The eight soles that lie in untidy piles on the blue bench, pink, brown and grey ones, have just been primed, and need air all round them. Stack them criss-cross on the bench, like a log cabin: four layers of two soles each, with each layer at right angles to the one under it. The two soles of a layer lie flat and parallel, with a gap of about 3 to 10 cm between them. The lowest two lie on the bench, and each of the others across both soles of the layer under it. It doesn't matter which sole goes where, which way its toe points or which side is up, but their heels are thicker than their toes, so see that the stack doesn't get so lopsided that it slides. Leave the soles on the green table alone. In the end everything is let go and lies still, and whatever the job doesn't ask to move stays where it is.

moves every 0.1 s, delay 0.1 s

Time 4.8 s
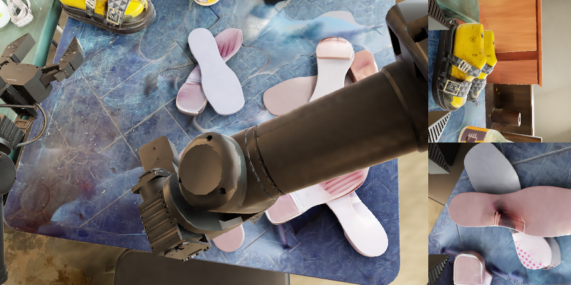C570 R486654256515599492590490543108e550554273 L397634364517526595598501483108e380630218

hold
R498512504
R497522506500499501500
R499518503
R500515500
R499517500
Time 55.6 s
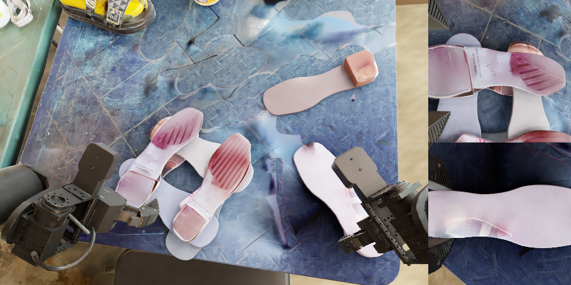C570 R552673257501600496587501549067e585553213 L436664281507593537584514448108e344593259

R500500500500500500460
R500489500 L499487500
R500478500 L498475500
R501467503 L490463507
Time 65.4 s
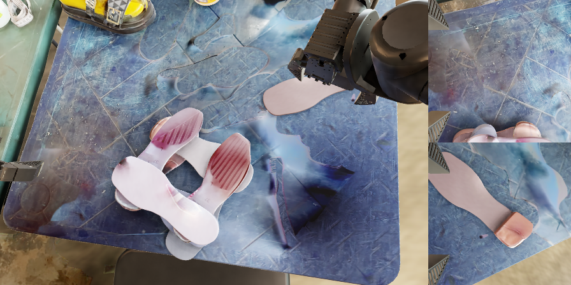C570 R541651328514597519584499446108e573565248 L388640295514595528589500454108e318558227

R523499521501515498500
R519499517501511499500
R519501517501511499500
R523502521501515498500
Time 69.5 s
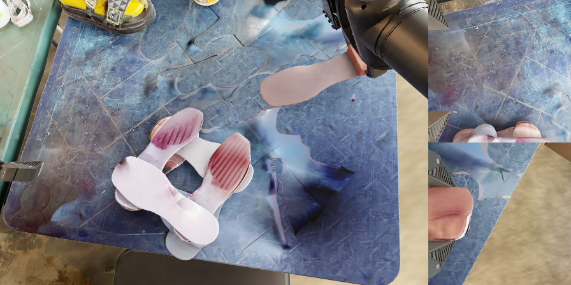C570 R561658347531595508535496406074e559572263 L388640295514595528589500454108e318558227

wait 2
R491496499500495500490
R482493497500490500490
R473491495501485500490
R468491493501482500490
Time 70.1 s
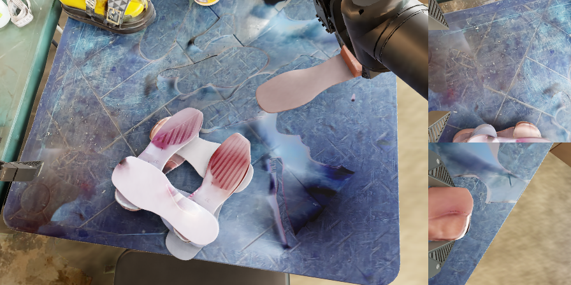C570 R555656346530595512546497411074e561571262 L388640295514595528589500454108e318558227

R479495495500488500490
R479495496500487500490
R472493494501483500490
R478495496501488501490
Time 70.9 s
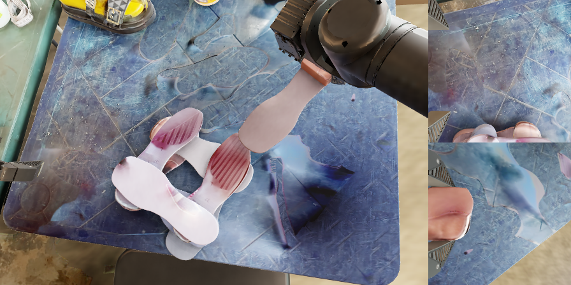C570 R534653340521595523577498437074e565568258 L388640295514595528589500454108e318558227

R472495494501483501490
R478496496501488501490
R480497496500488500490
R472497494500483500490
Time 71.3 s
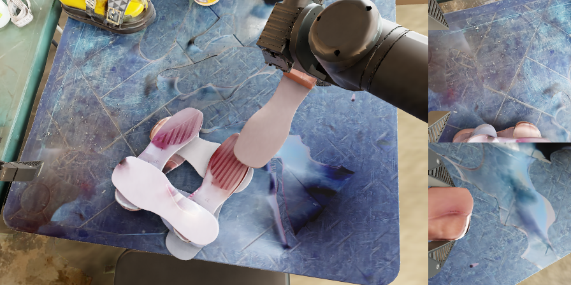C570 R526652338516595526588499452074e566568257 L388640295514595528589500454108e318558227

R478497496501488500490
R478497496501488500490
R470497494500483501490
R478498496500488501490
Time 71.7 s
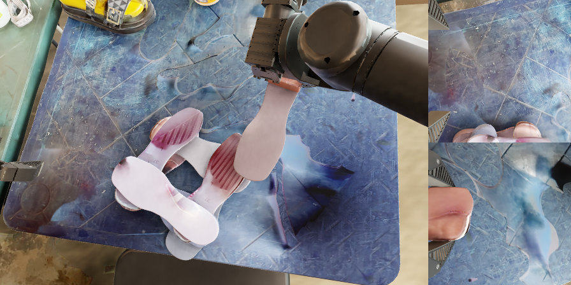C570 R515652334509595529596499473074e565567258 L388640295514595528589500454108e318558227

R478497497501488500490
R471498494500483500490
R477498495500488501490
R478498497501489501490
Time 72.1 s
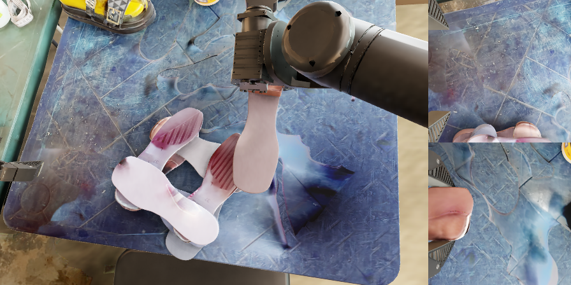C570 R505651332502595530600500491074e564566260 L388640295514595528589500454108e318558227

R471499495500483500490
R477499495500488500490
R478498497501488500490
R472499495500483501490
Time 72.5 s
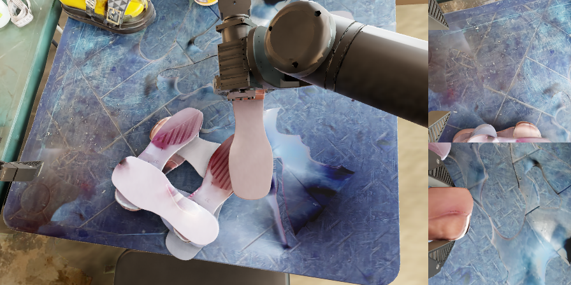C570 R496651330497595530600501509074e561566263 L388640295514595528589500454108e318558227

R478499495500488501490
R480498497501489500490e492504507
R472500494500484500490
R476500495499489501490
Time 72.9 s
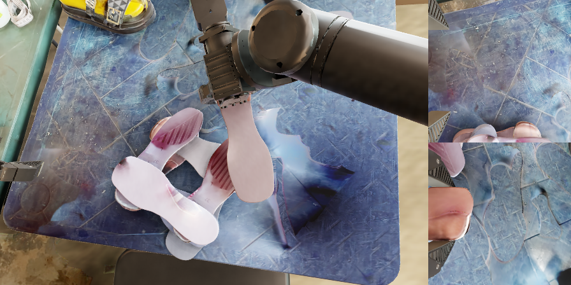C570 R485651326489595528595502531074e558566266 L388640295514595528589500454108e318558227

R479499497500489500490
R472499496500483500490
R477499496500488500490
R479499497501489500490
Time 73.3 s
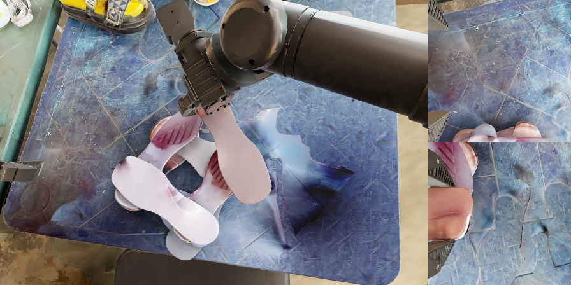C570 R475651324483595525588503547074e553566270 L388640295514595528589500454108e318558227

R472501495500483500490
R478500496500488501490
R479500498500489500490e487504508
R472502494500484500490
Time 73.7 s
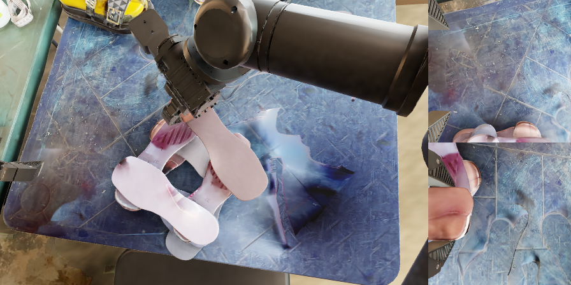C570 R467652322479596521578503563074e547566274 L388640295514595528589500454108e318558227

R476500495500489501490
R481502496500490500490
R479504497500487500490
R477502495500487500490
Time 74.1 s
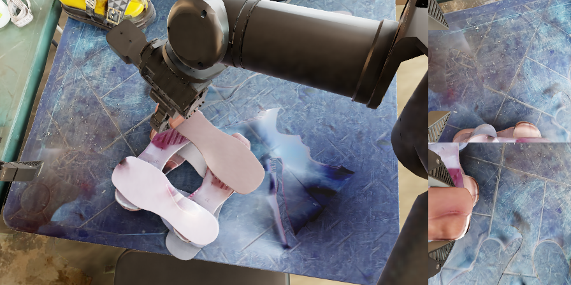C570 R457653318474595516564504577074e542567276 L388640295514595528589500454108e318558227

R486507498500492500490
R492511500500495500490
R495512499500497500490
R495510498500498500490
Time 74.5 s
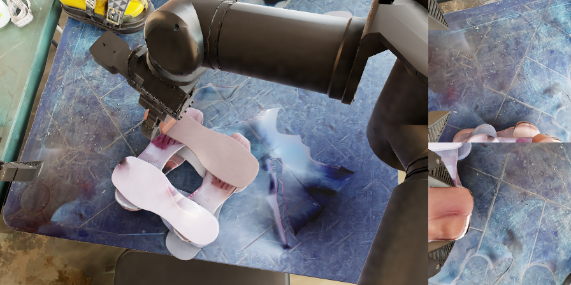C570 R452656317473595514556504582074e537567278 L388640295514595528589500454108e318558227

R496508499500498500490
R496507500499498500490
R496507500500498500490
R496507500500498500490
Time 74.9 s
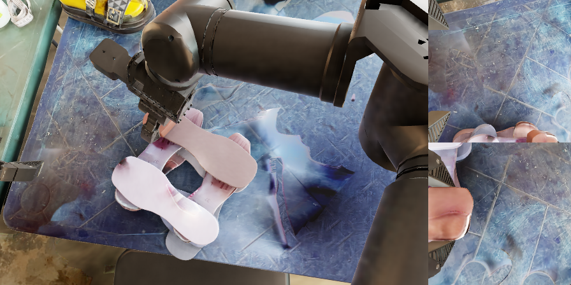C570 R451659317472595513554504584074e536569279 L388640295514595528589500454108e318558227

R497506499
R498503499
R499501500
R499501500
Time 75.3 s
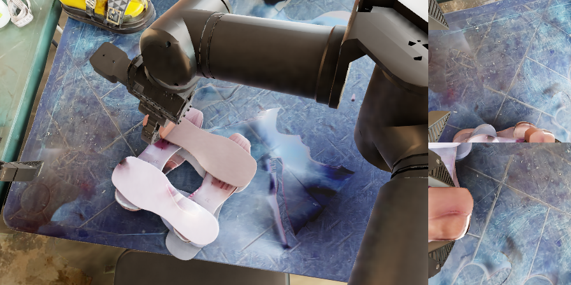C570 R450661317472595512553505585074e535569279 L388640295514595528589500454108e318558227

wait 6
R499500500500499500535
R500500500500499500535
R501500501500500499531
R501500501500500499516
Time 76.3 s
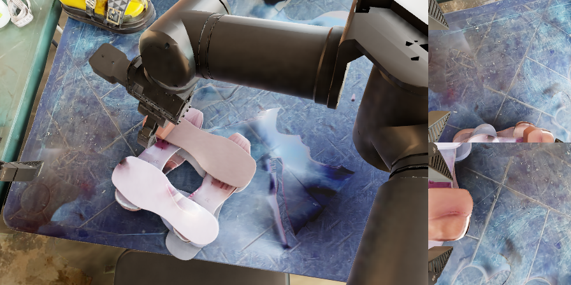C570 R450661317472595512553505585104e535569279 L388640295514595528589500454108e318558227

hold
hold
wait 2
R500489500
R500478500
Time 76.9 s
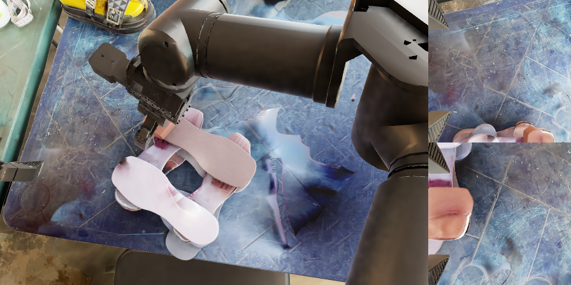C570 R450660316473596511553505585108e535568279 L388640295514595528589500454108e318558227

R503464504
R509457506
R517458510
R523462512e518483494
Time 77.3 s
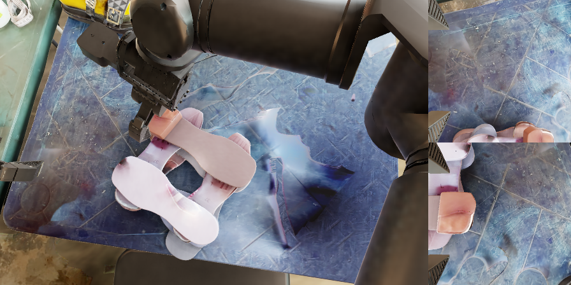C570 R454645318473596511552505585108e538561279 L388640295514595528589500454108e318558227

R528465513e519484492
R529466513
R518480509
R505493505
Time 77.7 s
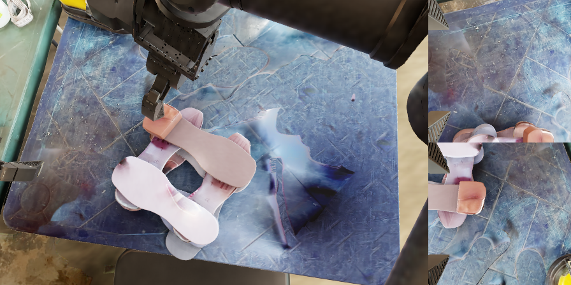C570 R464633323473596512553505585108e543555277 L388640295514595528589500454108e318558227

R499500499
hold
hold
hold
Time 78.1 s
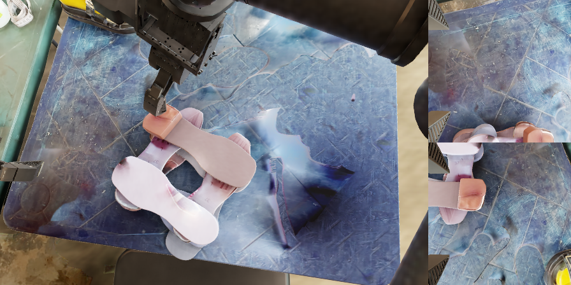C570 R464633323473595512553505585108e544555277 L388640295514595528589500454108e318558227

hold
hold
hold
hold
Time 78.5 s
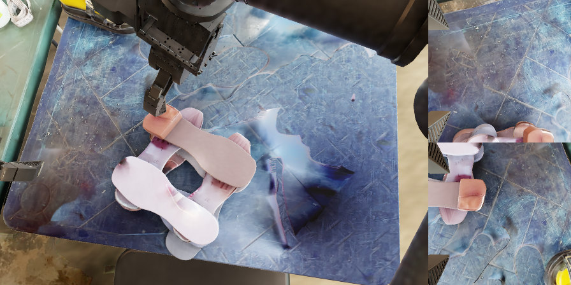C570 R464633323473595512552505585108e544555277 L388640295514595528589500454108e318558227

hold
hold
hold
hold
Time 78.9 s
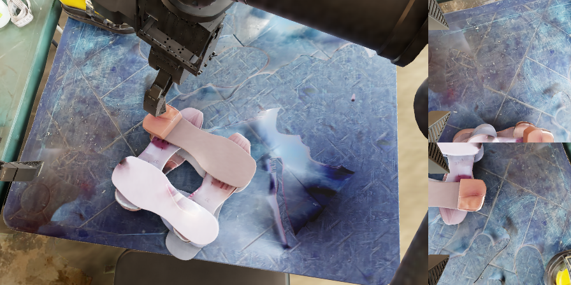C570 R464633323473595512552505585108e544555277 L388640295514595528589500454108e318558227

hold
hold
hold
hold
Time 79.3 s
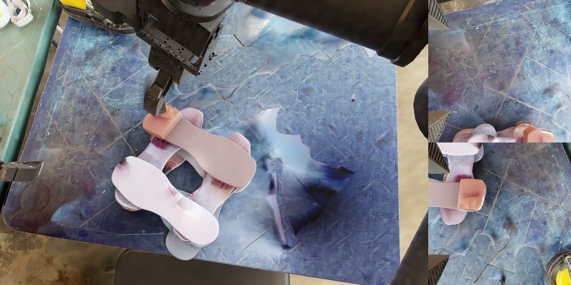C570 R464633323473596512552505585108e544555277 L388640295514595528589500454108e318558227

done
